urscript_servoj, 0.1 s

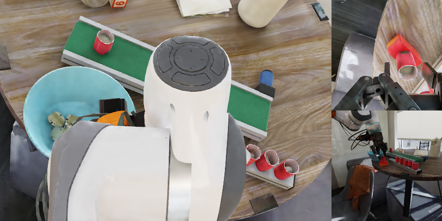R joints 5 -4 -26 -121 -21 122 85, 494 -257 60, -2 -26 -96, 100 -8 0, 54. Camera 298 0 711, 40 -34 -85, -14 -94 31
servoj([0.0857, -0.0659, -0.4530, -2.1143, -0.3635, 2.1229, 1.4852])
rq_move(101)

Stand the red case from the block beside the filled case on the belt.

rq_move(215)
